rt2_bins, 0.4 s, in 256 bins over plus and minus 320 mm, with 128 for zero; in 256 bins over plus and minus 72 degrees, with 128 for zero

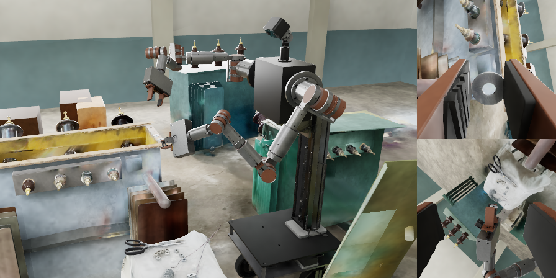R 605 -40 511, 33 64 -69, -75 -26 -61, 56. L 618 177 371, 57 -70 -43, -6 -56 83, 21. Camera 986 1739 978, -32 -88 -34, -94 34 0

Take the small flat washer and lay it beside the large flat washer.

0 131 141 136 140 135 123 55 127 118 140 121 120 122 194
